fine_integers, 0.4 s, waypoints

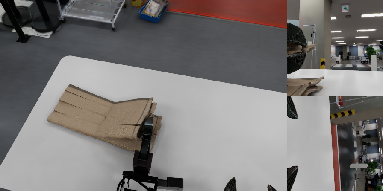R 418 -192 110, 96 8 -28, 6 -100 -7, 93. L 527 130 100, 99 8 6, 6 2 -100, 12. Camera 134 49 831, 55 15 -82, 26 -97 0
41816,-19227,11035,-24435,-46,-18216,9300,52731,13032,10014,-11952,11116,-11626,1175

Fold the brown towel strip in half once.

41816,-19227,11035,-24435,-46,-18216,9300,52437,12046,8315,-12553,11138,-11878,0
